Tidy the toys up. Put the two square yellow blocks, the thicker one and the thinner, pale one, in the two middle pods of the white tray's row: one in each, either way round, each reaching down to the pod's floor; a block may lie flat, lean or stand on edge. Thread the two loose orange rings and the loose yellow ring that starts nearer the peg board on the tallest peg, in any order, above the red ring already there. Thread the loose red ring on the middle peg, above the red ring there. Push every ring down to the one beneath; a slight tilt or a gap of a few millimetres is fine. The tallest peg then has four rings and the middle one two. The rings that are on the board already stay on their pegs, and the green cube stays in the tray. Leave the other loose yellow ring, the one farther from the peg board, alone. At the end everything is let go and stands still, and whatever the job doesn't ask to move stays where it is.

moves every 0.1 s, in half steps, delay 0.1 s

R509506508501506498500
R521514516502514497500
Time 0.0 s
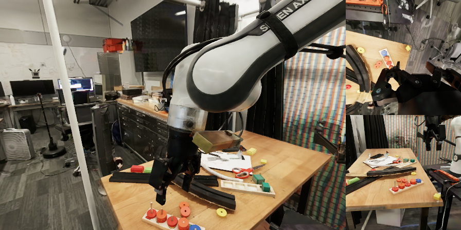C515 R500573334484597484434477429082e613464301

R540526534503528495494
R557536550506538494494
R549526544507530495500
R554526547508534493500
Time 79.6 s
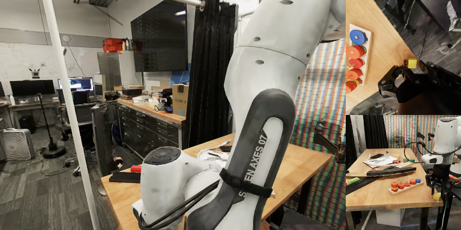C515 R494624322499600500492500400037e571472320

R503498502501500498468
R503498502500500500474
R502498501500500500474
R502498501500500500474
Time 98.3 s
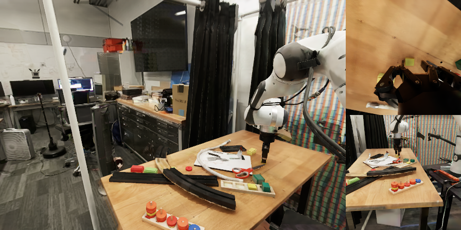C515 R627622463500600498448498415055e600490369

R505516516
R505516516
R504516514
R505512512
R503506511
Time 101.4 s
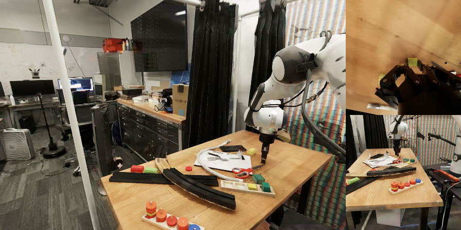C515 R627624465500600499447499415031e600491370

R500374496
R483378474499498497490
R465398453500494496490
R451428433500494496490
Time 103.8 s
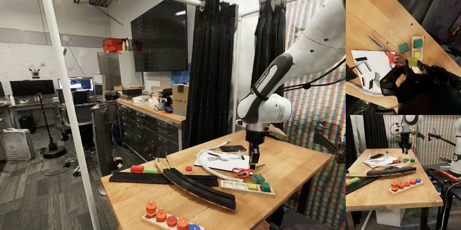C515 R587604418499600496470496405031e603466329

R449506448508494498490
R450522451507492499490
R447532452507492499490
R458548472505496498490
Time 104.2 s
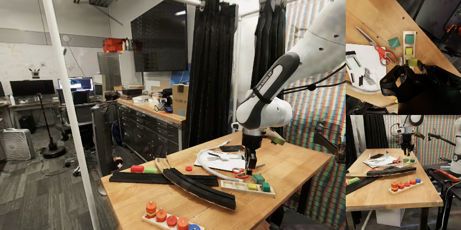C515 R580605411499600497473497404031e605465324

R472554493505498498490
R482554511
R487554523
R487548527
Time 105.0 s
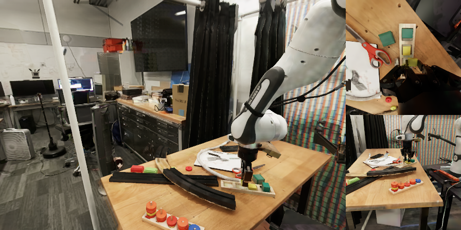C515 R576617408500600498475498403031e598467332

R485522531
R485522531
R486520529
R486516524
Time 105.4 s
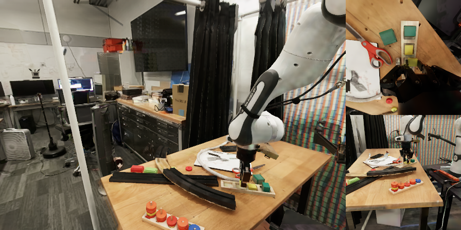C515 R575619409500600498475498403031e596468335

R488512521
R489508519
R490506517
R490506517
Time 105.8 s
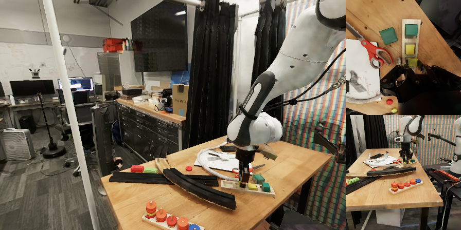C515 R575620410500600498475498403031e595469336

R492506514
R492506509
R495504504
hold
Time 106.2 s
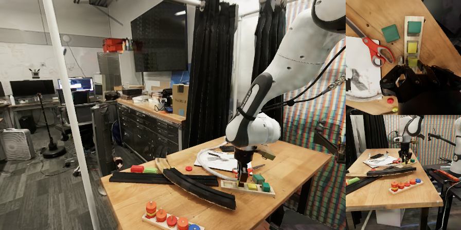C515 R574621412500600499475500403031e594469337

hold
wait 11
R502504501
R502508501
R503510502
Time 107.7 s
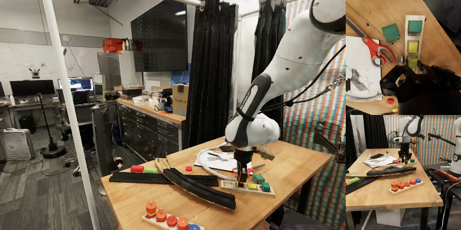C515 R574621412500600500475500403031e594470338

R502516501
R503522499
R503528499
R503532499
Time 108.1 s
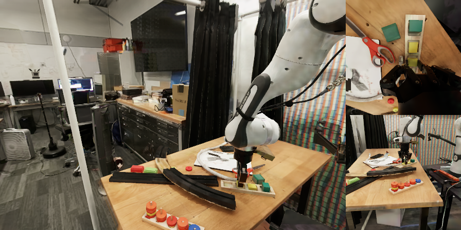C515 R574621413500600500475500403031e593470338

R501534498
R501534498
R498528499
R499528497
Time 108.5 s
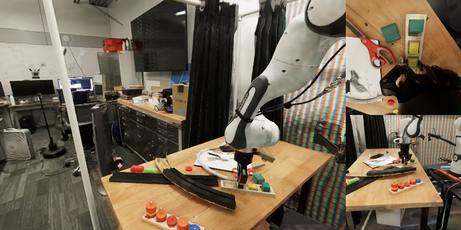C515 R574623413499600500475500403031e592470340

R500500500500500500490
hold
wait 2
R500500500500500500514
R500500500500500500514
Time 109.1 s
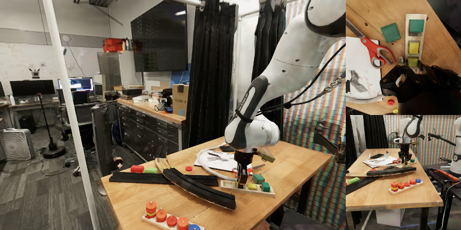C515 R574623413499600500475500403031e592470340

R500500500500500500514
R500500500500500500513
R502500501500500500505
hold
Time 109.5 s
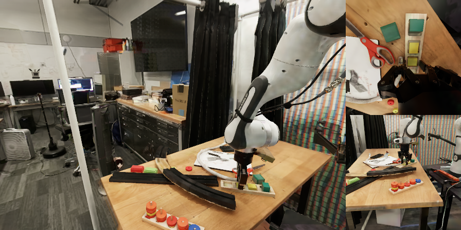C515 R574623413499600500475500403045e593470340

hold
hold
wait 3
R500478500
R500456500
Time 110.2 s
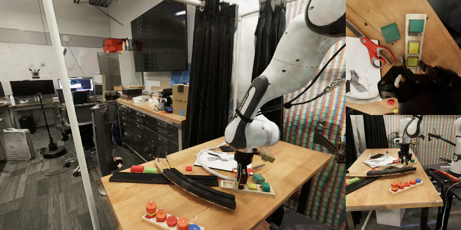C515 R574623413499600500475500403045e593470340

R496412502
R496376500
R472386514
R449412524
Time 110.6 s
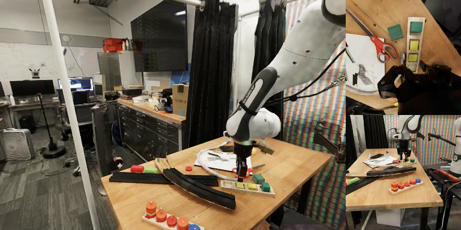C515 R573613415499600501476501403045e597468334

R431446532496504500500
R442480525495504497500
R435500530494504494508
R430512539494504494508
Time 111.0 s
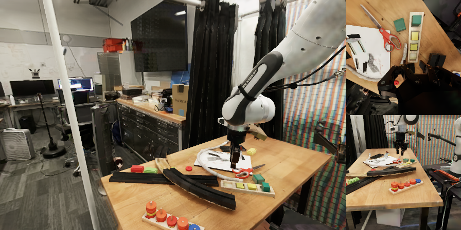C515 R565601420497600503475502403046e599466329

R420516549494504494506
R431518544493504496500
R428520546493504496500
R422520548492504498500
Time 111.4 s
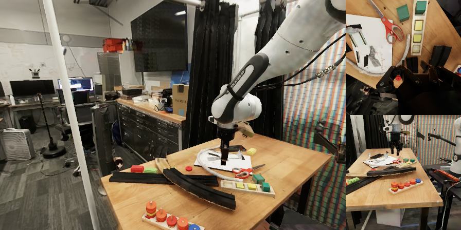C515 R556601426499600503474503403053e594468334

R410518553494504499500
R424518542494504499500
R421518543494506499506
R417518545492506498506
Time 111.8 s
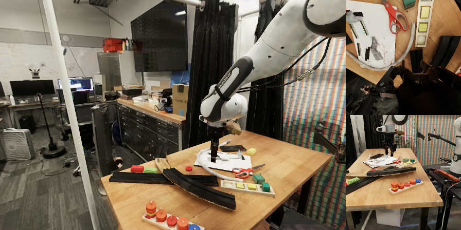C515 R548601432499600503474503403053e589471339

R409516552491506500500
R421516543493504501500
R418524543493504501500
R417532545494506499500
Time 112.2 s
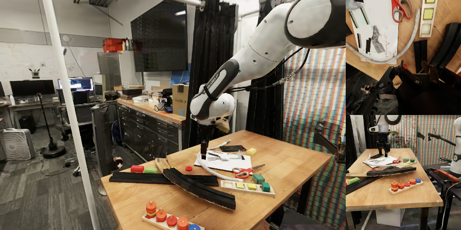C515 R537601440499600503473503404059e583476345

R410534550492506498500
R422532541494506499500
R435550534494504499500
R450564527494504499500
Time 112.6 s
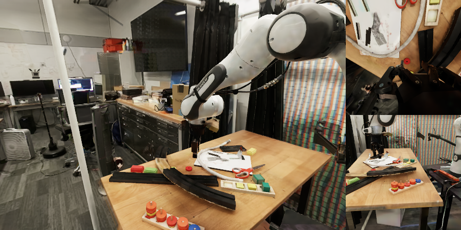C515 R528603446500600503472503404059e578481351

R459570520494502499500
R462568518494502499500
R464560514495502502500
R468544512
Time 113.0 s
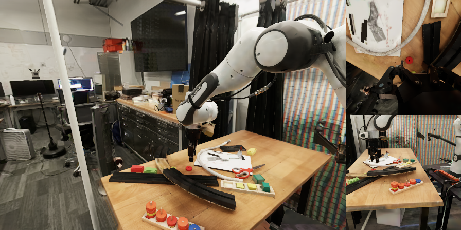C515 R525610449501600502472502404059e574487356

R472538509
R476534510
R478534506
R478536506
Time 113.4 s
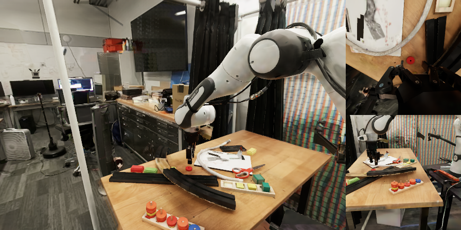C515 R523614451501600501471501404059e572490358

R478536506
R478536506
R479532504
R482526504
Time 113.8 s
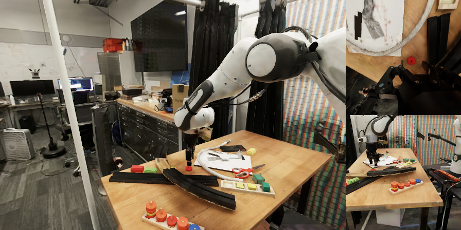C515 R523617451501600501471501404059e571491359

R482522504
R483518502
R481516501
R482516499
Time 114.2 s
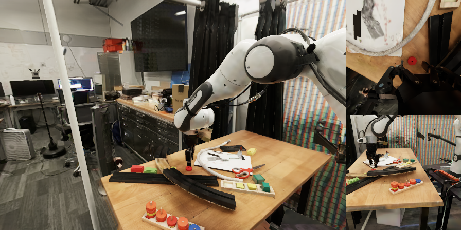C515 R523618452501600501471501404059e570492360

R484516500
R490512501
R495508502
hold
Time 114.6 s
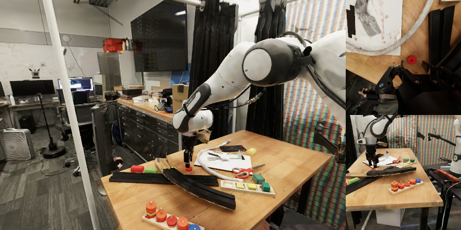C515 R521620452500600500470500405059e570494361

hold
R501496498
R501496498
R502496497
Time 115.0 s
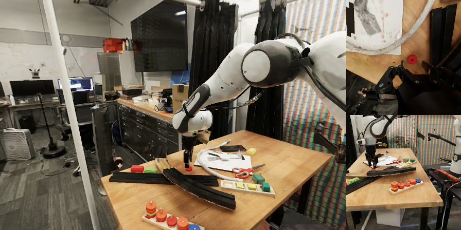C515 R520620452499600500471500404059e569494361

R502496497
R502496497
R502496497
R502496497
R504496498
R504496498
R504496498
R504498498
R502498497
R502498497
R502500497
R503500495
R504506493
R503512490
R502514492
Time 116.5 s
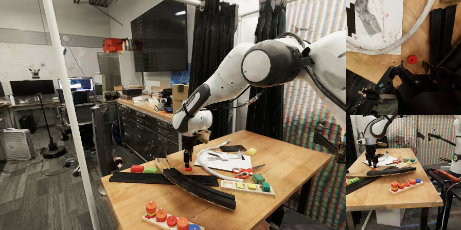C515 R520620452500600500471500404059e569494361

R500518496
R497520501
R498520503
R497524505
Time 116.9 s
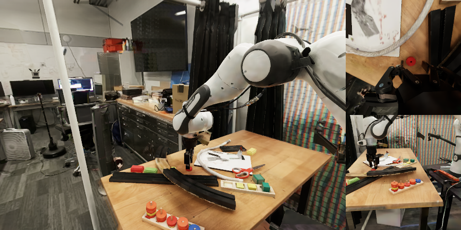C515 R521621450500600499471499404059e569494361

R494528506
R493530508
R494528506
R494524506
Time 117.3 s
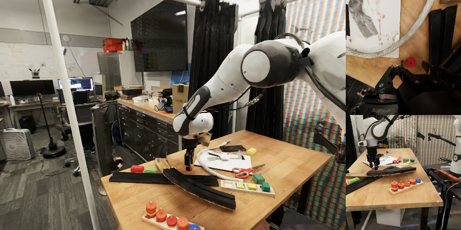C515 R522623450500600499471499404059e569494361

R494520506
R493516508
R493514508
R493514508
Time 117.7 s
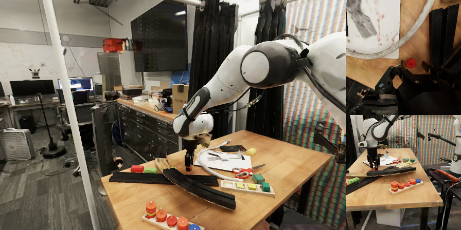C515 R522624450500600499470499404059e569495361

R492514507
R493510505
R493506505
R494500506
